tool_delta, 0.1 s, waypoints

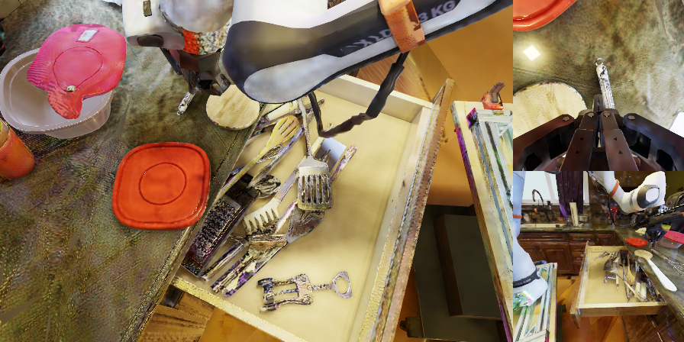R -109 459 398, -19 95 23, -78 -29 56, 0. Camera 514, 0 89 45, 100 0 0

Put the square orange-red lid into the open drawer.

R546480491488499507499
